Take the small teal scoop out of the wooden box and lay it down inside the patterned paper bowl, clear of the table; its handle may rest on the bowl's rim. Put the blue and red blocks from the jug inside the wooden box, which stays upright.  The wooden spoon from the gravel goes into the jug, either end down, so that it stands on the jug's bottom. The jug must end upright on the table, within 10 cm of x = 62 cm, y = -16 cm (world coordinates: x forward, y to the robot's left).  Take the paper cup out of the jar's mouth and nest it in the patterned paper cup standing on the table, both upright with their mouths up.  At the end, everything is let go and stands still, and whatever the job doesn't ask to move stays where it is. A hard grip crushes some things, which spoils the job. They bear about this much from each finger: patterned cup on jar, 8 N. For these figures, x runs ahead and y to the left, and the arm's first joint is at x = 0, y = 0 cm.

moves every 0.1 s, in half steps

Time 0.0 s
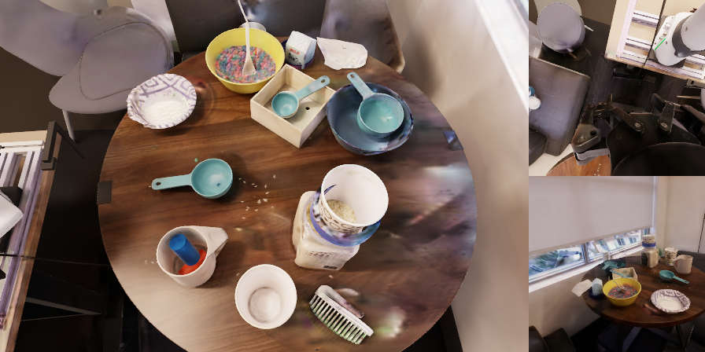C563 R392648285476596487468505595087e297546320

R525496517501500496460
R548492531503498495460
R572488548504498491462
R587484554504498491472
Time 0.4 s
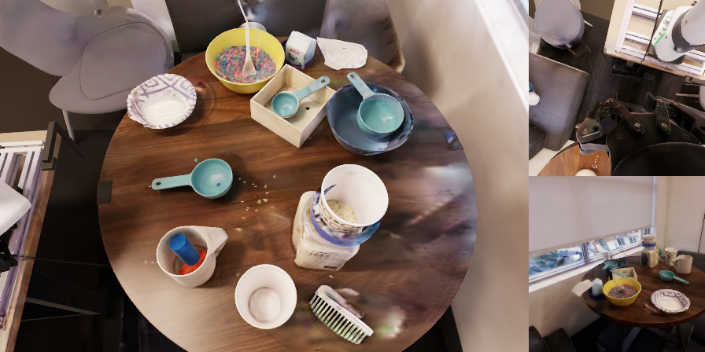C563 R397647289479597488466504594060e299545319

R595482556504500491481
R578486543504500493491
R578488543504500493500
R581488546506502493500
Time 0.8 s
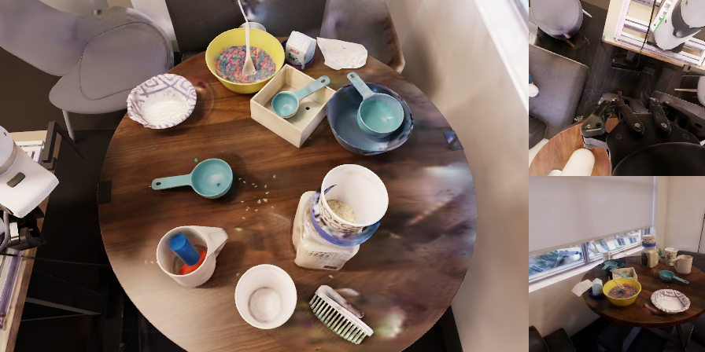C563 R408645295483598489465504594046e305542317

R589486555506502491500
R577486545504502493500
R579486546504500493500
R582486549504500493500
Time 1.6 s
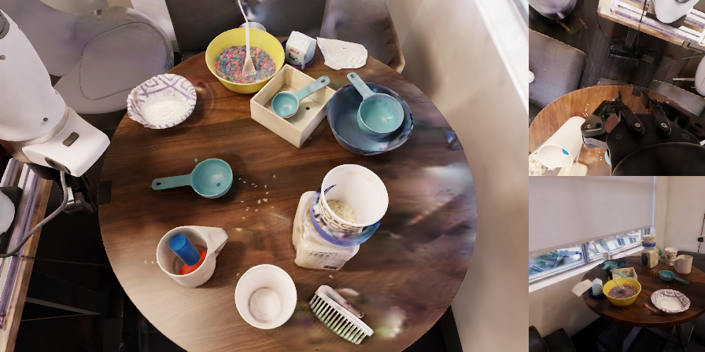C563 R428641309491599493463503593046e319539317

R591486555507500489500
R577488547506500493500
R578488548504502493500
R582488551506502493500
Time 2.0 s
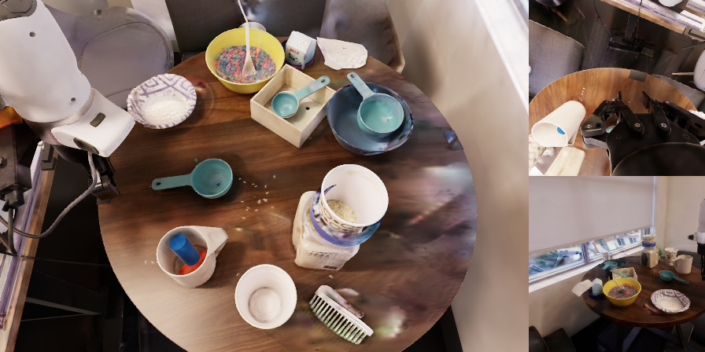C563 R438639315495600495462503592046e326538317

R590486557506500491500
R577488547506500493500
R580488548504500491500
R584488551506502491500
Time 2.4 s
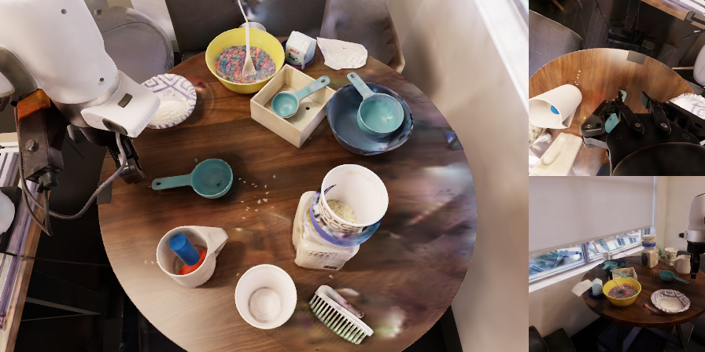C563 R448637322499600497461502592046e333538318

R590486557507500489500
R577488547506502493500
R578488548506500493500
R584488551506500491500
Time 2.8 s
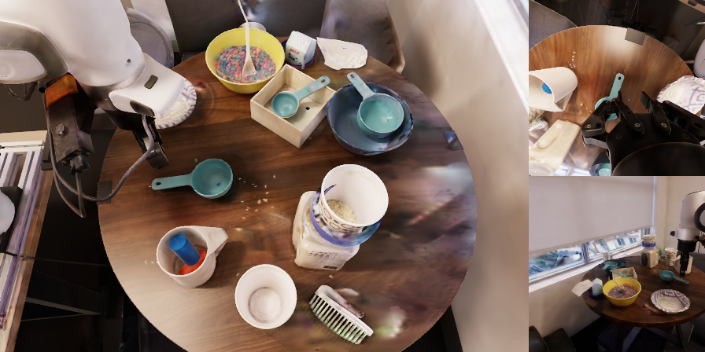C563 R459636328503600500460502592046e341539320

R592486558507500489500
R578488550506502491500
R580490550506502493500
R584488551506500491500
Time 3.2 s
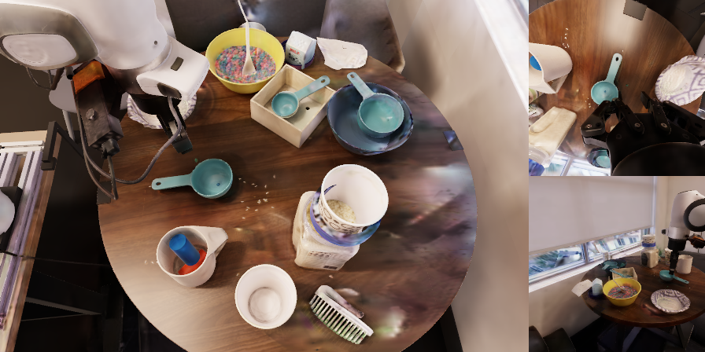C563 R469634335507600502459501591046e348540321

R590486557506500491500
R578488550506500493500
R580488550506500491500
R585488554506500491500
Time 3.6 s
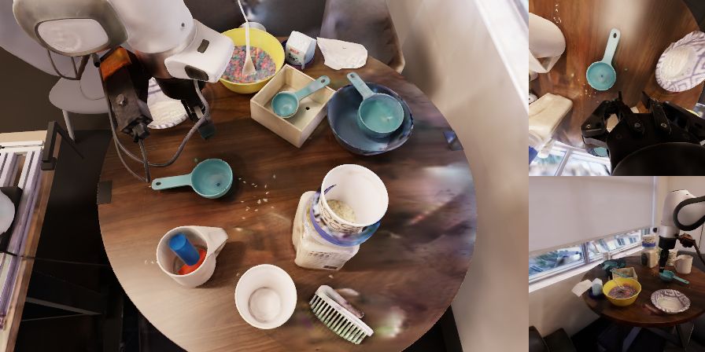C563 R479632342511599504458501591046e355541323

R592486558507500489500
R578488550506502491500
R580490550506502491500
R583488553506500491500
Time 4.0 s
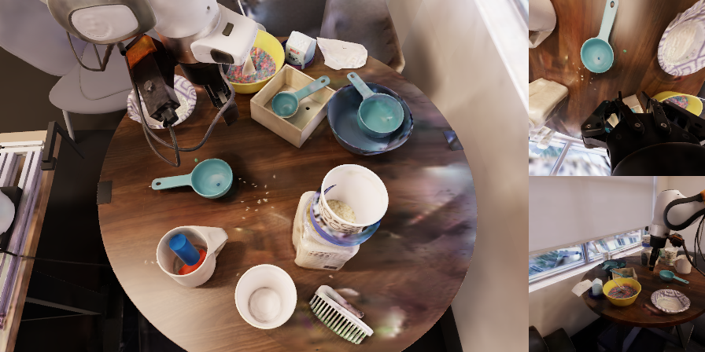C563 R489630348516599506457501590046e362544325

R592486558506500491500
R580488550506500491500
R583488553506500491500
R585488554506500491500
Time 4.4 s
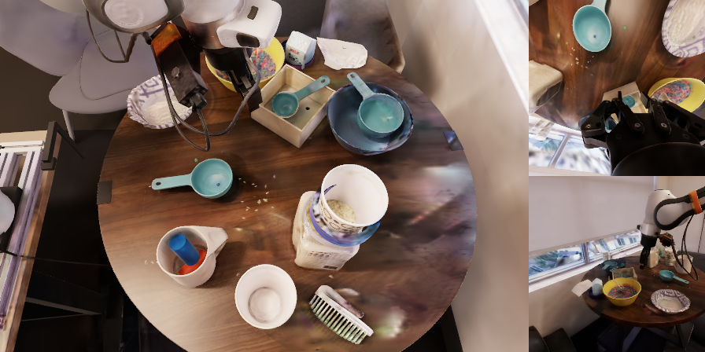C563 R499628355519598508456501590046e369548327

R592486559509500490500
R580488550508500492500
R577490547506500493500
R570490541506502493500
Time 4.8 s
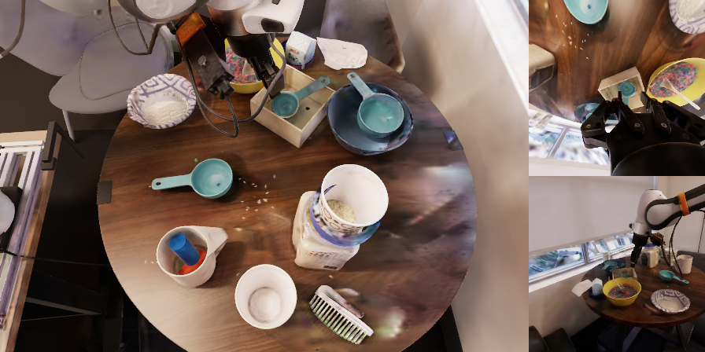C563 R509627361523597511455501589046e376552329

R564490540505502495500
R554492537505502495500
R546492531
R531494523
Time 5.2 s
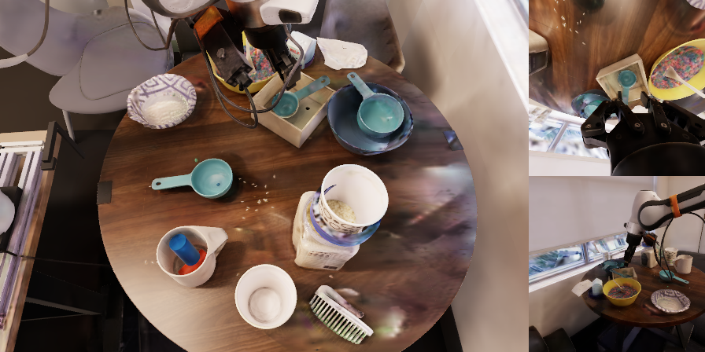C563 R516626365526596512455501589046e381556331

R526494519
R522496518504500501500
R520496518
R520496518
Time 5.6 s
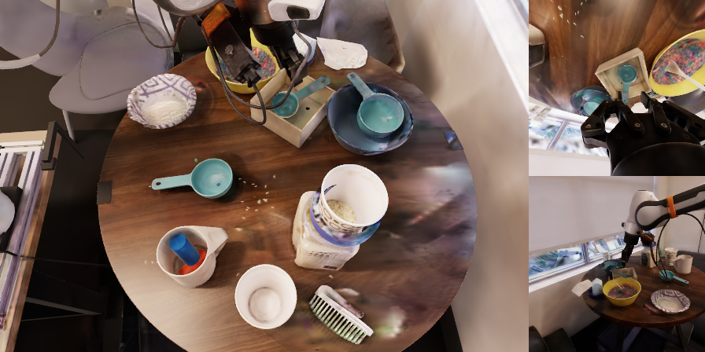C563 R519625367527595513454501589046e384558331

R520496518502500501500
R518496517
R512498516
R509498513
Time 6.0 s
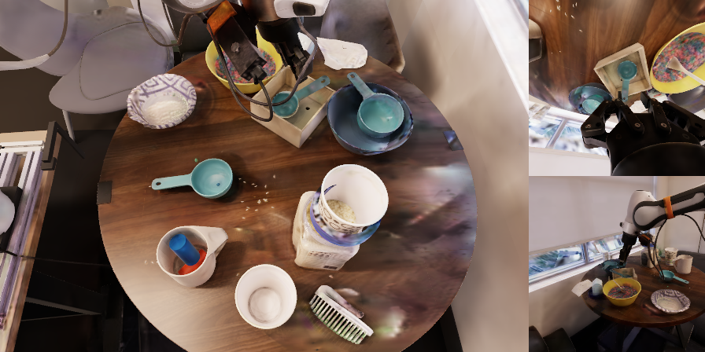C563 R521625369528595513454501589046e386559332

R506498508
R503498505
R501498504
R501498504
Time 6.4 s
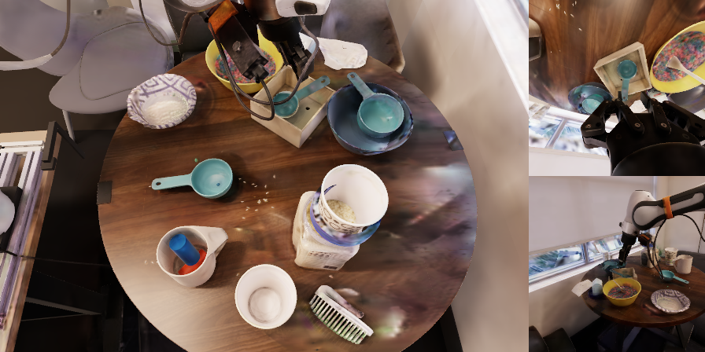C563 R521625369528595513454501589046e386560332

R501500504
R501500504
R501502504
hold
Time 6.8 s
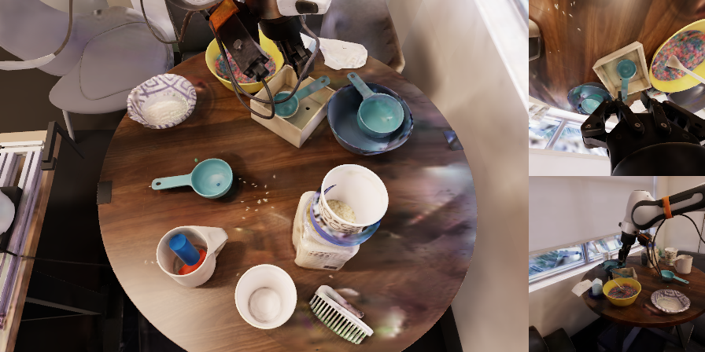C563 R522625369527595513454500589046e387561333

hold
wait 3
R507526498501502498500
R514552495501506498500
R514552495
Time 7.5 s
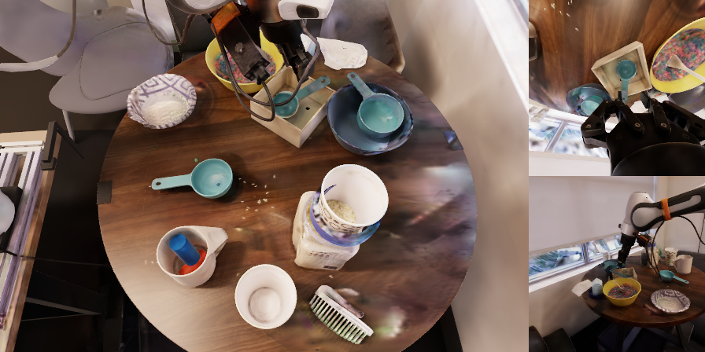C563 R522628370526595513456500590046e388562333

R518562496
R517560498
R516554500
R515548500501502496500
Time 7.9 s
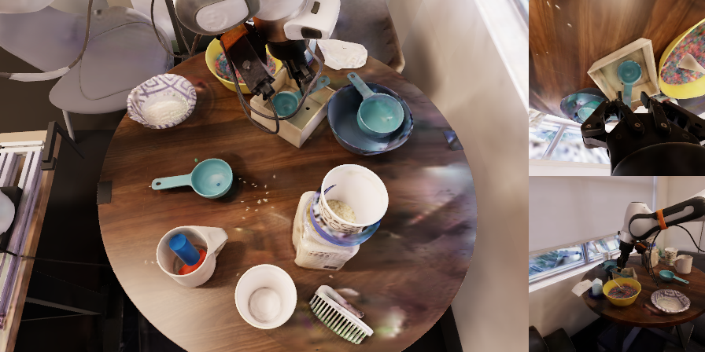C563 R524635370526596513457499590046e391565333

R511538499
R509524498
R506518500
R506516500
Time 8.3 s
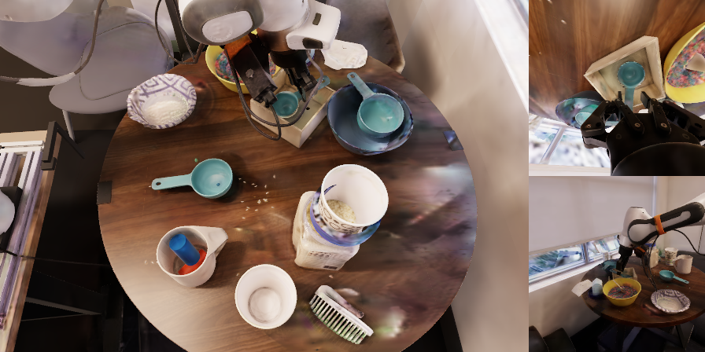C563 R526640370526596513457499590046e392567334

R508518500
R508520500
R508522500
R508520500
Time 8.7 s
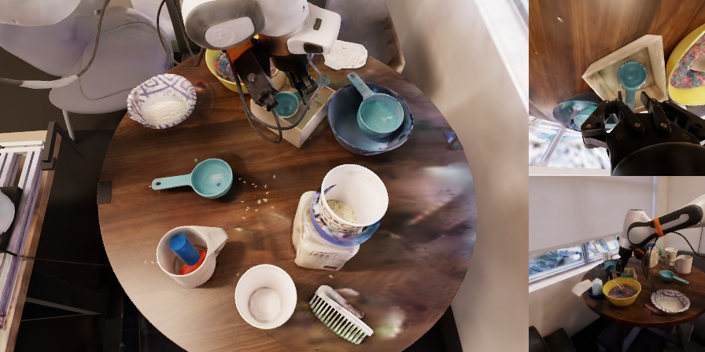C563 R526643370526596513457499590046e393567334

R508514500
R506508500
R504504499
R504500499
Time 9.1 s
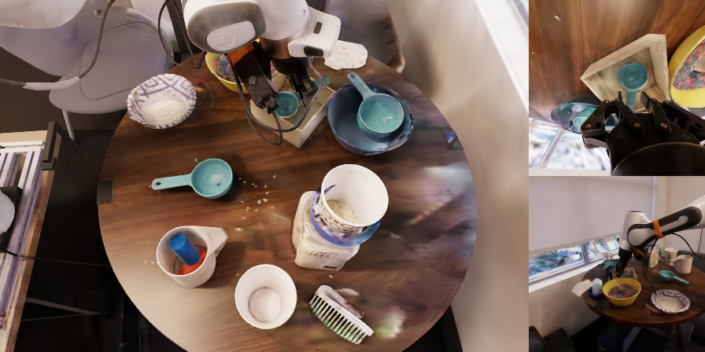C563 R527644370526596513457499590046e393568334

R504500499
R504500499
hold
R498504499
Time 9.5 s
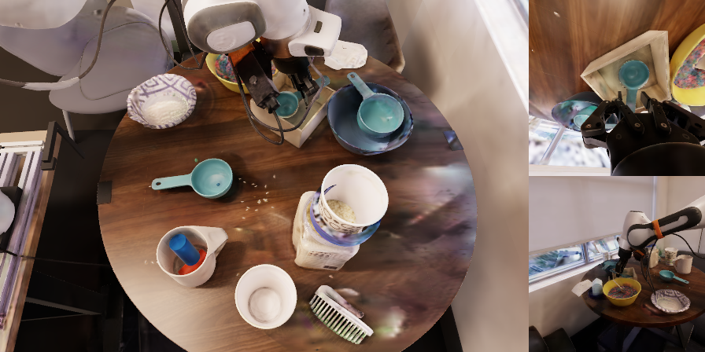C563 R528644371528595514457500590046e393568334

R496504499
R494502498
R494500498
R496498499
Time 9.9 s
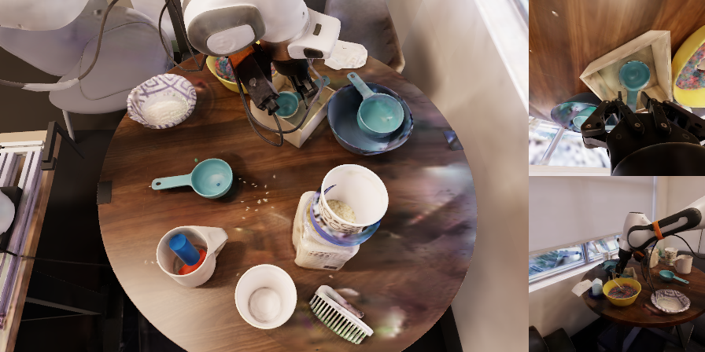C563 R528645370528595514457500590046e393568334

R496496499
R496494499
R496496499
R496496499
R496496499
R496498499
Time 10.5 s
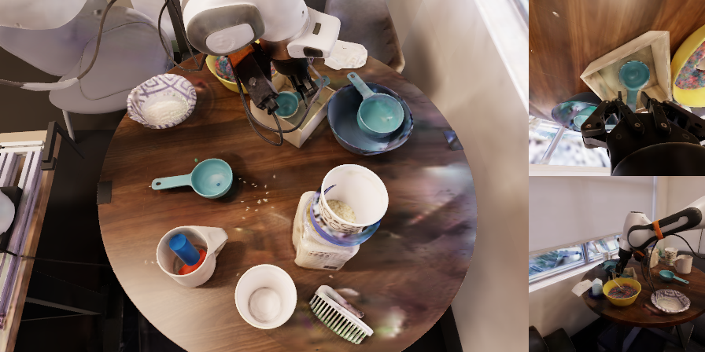C563 R527644370528595514457500590046e393568334

hold
hold
hold
hold
hold
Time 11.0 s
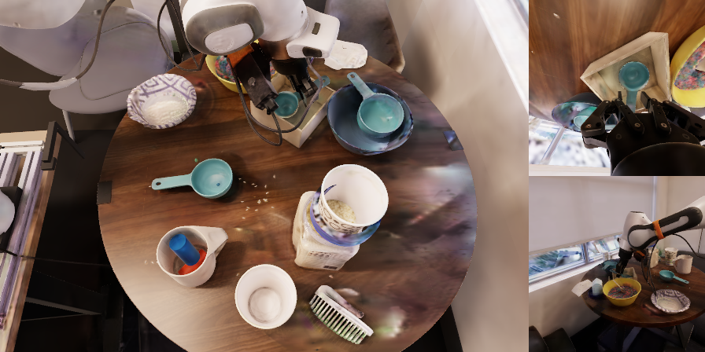C563 R527644370528595513457500590046e393567334

R500500500500500500460
R500500500500500500460
R500500500500500500460
R500500500500500500467
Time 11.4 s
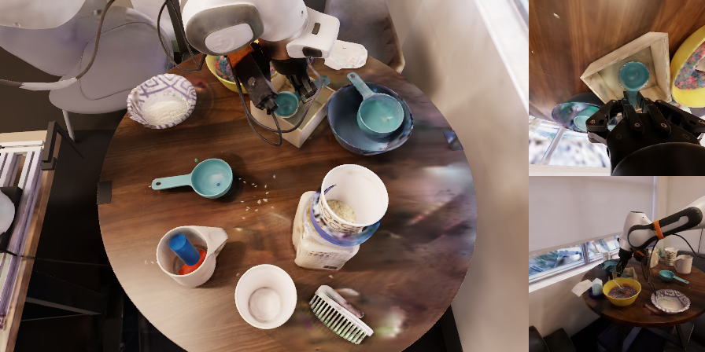C563 R527644370528595513457500590023e393567334

R500500500500500500476
R500500500500500500480
R500500500500500500480
R500500500500500500480
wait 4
R498472499
R496444499
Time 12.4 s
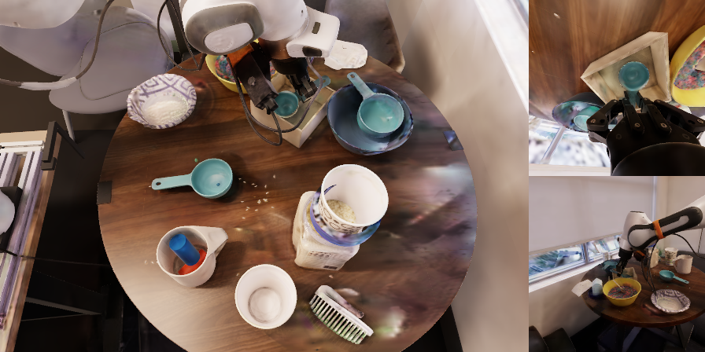C563 R527643370528595514457500590021e392567334

R480404499499498502490
R467372500497496503490
R442390501495490505490
R424422505494484507490
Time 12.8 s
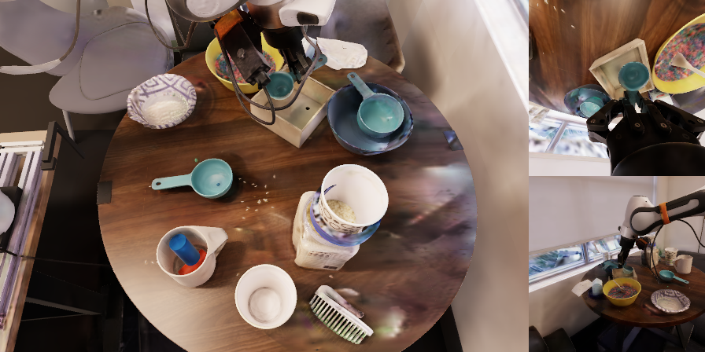C563 R522628371527595514456500590021e387561333

R410460505492480508490
R425488501492482506490
R419498501490480506490
R411500499490478508490
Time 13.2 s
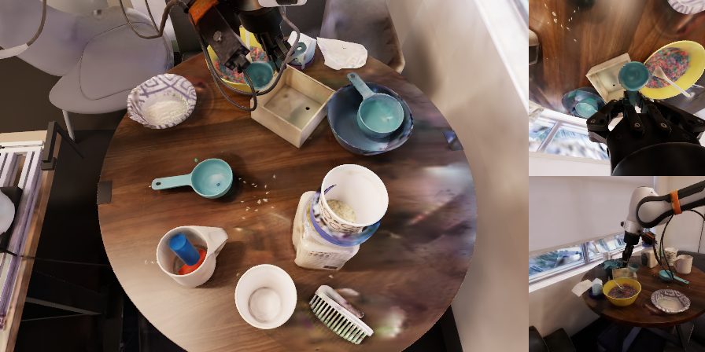C563 R511624372523596513450500586021e379555332

R401496501488476507490
R416494498490478506490
R414492498489478503490
R408494496488476505490
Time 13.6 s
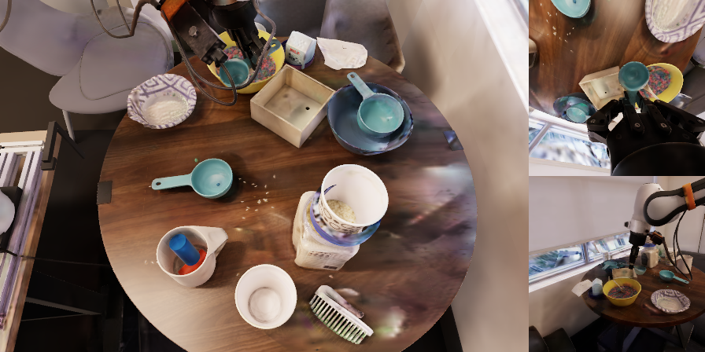C563 R499623373519597513442500582021e371549331

R400496496486474505490
R418496497489478503490
R418498497489478503490
R414500496487478503490
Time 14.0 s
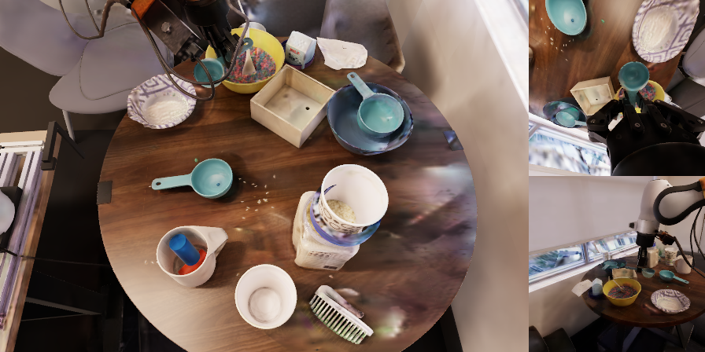C563 R486624374514598511435501576021e363545329

R407504498486474505490
R424502497489478503490
R424506498489478501490
R422510496489478501490
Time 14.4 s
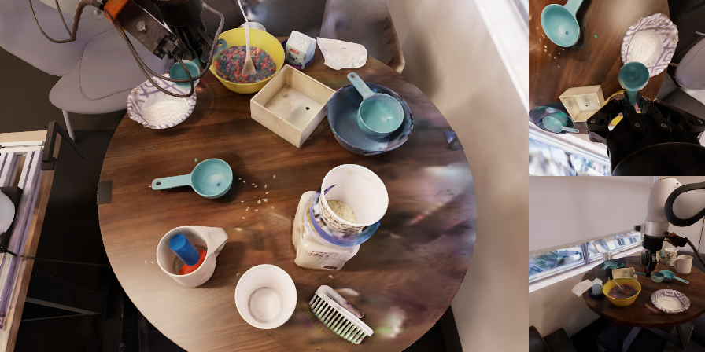C563 R473626375510599509429501570021e355542328

R414516498487474503490
R432510499489478501490
R438524498490480499490
R445538498490480499490
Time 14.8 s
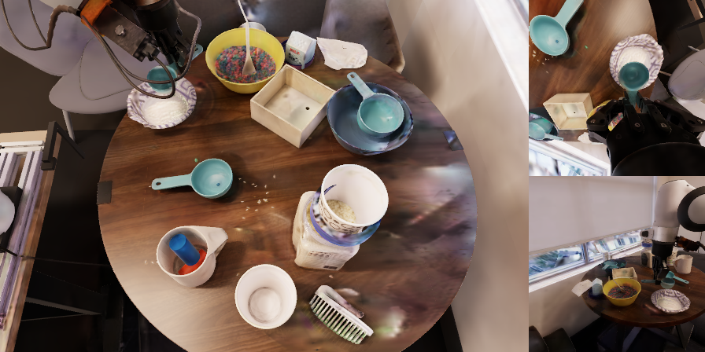C563 R461630375506600506423500564021e348540327

R447548498490480499490
R468534502493484496490
R487534503493486494490
R502532501496488493490
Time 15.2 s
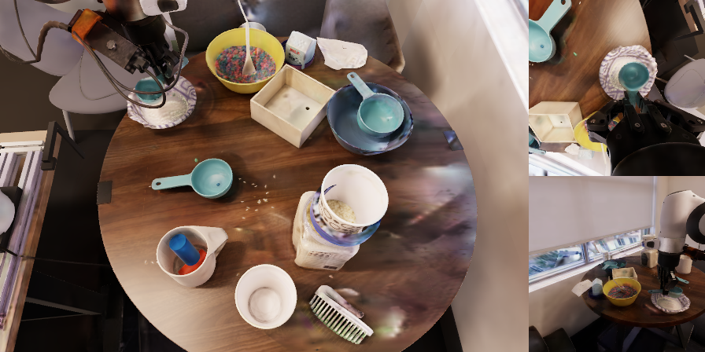C563 R454638375503600504420500561021e345539326

R508534500496490493490
R512532503496492493490
R514526504496492493490
R519520507498492493490
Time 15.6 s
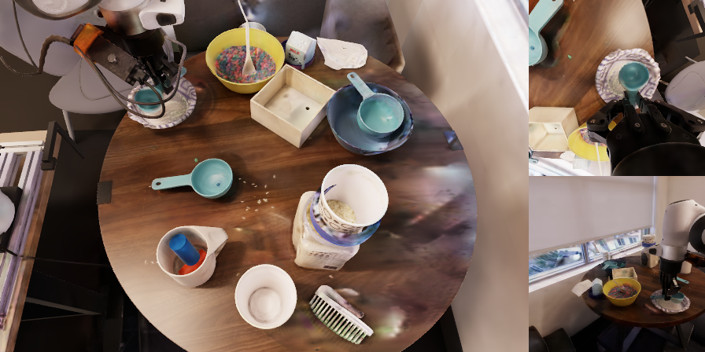C563 R452644374503600504420500560021e345539326

R523516508498492493490
R525514509498492493490
R527514509498492493490
R526516511498492493490
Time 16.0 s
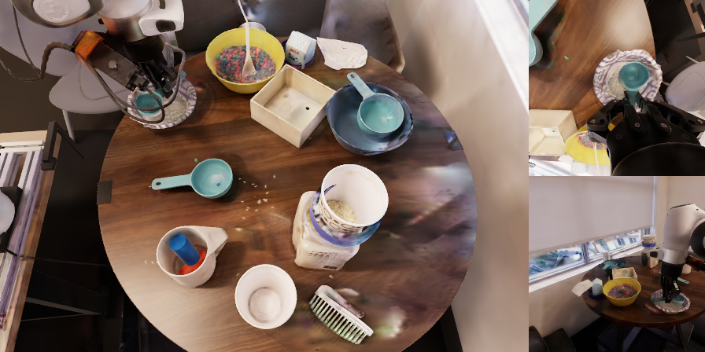C563 R451646374504600504420501560021e345539326

R526512511498492493490
R528508512497492495490
R528502512497492495490
R528498512497492495490
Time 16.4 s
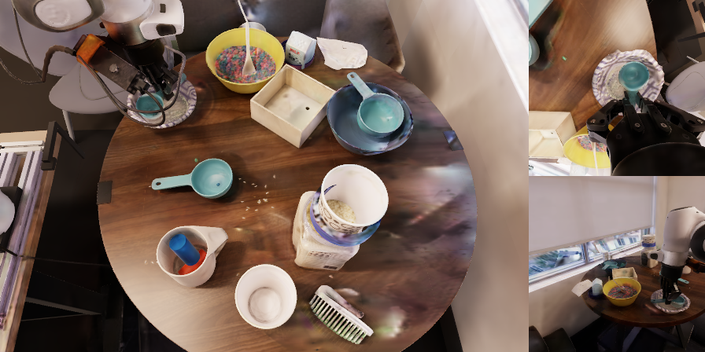C563 R451648374504600504420501560021e346539327

R528498512497492495490
R528498512497492495490
R526498511497494495490
R523498508
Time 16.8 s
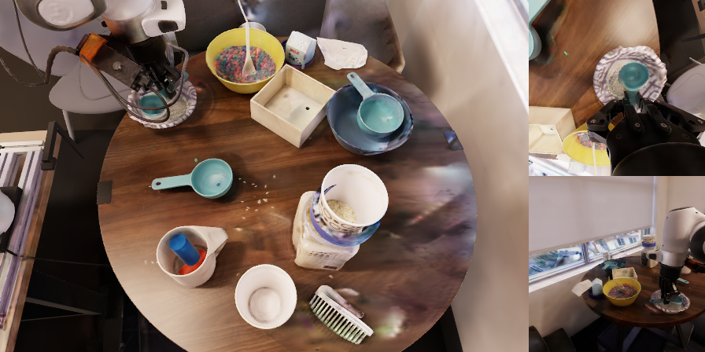C563 R453648375506600503418503558021e347540327

R517498505
R510498501
R505500497
R501500496
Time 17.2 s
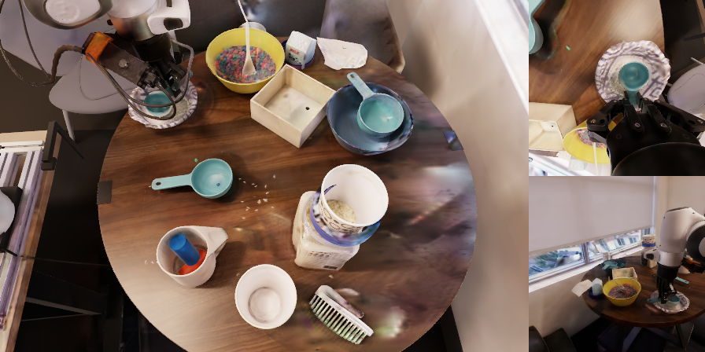C563 R455648376507600503418504557021e348540328

R497500495
R497500495
R497500497
R497500497
R496500499
R496500499
R496500499
R496500499
R496500499
R496500499
R496500499
R496500499
R496500499
R496500499
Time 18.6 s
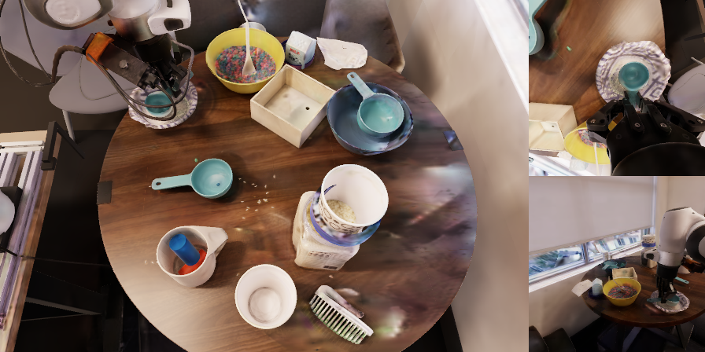C563 R455648375507600503418504557021e348540328

R496498499500500500540
R496498499500500500540
R497468497500500500540
R497440495500500500540
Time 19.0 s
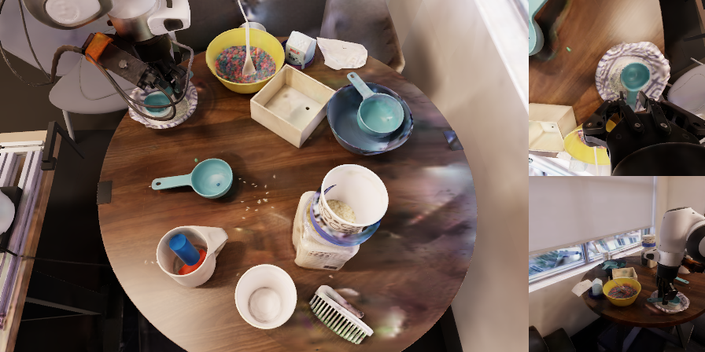C563 R454647375506600502418504557044e347540327

R503408466510500494540
R511384437517498490539
R511402412524498486529
R507426403526498486520
